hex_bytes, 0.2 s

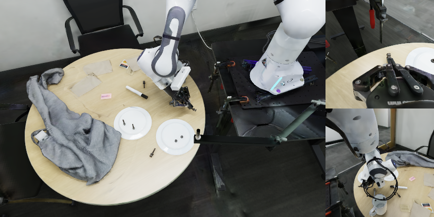R 133 870 559, 67 66 -34, -44 -2 -90, 5. Camera 925, 0 85 53, 100 0 0

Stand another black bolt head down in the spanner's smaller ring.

7987F378678C64288AFFF
